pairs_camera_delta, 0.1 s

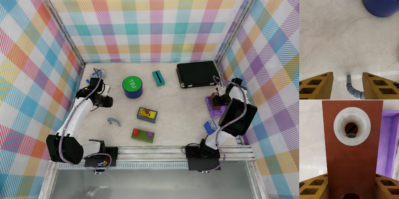R 457 28 1000, 0 30 95, 100 -8 2, 40. L -264 19 915, 6 15 99, 99 9 -7, 37. Camera 967, -1 -50 -87

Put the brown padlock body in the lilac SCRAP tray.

R: position x=-2 y=+13 z=+14 rotation rx=-1.4 ry=-0.4 rz=+0.3 grip=-40 | L: position x=+0 y=+0 z=+0 rotation rx=+0.1 ry=+0.0 rz=+0.1 grip=+1
